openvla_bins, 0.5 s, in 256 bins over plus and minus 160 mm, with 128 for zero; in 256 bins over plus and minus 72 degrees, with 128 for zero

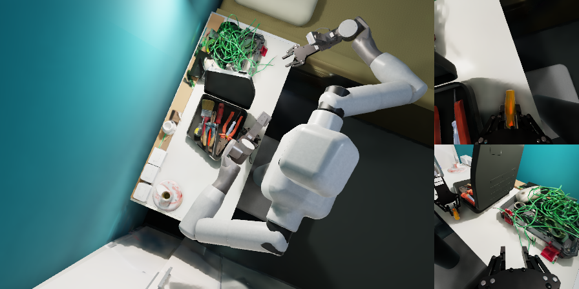R 296 -354 1311, -82 35 46, -33 -94 11, 30. L 165 -56 1398, 31 -30 90, 79 61 -7, 18. Camera 1397, 0 -12 -99

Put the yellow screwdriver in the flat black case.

128 128 128 128 128 128 107 128 123 92 128 128 128 0
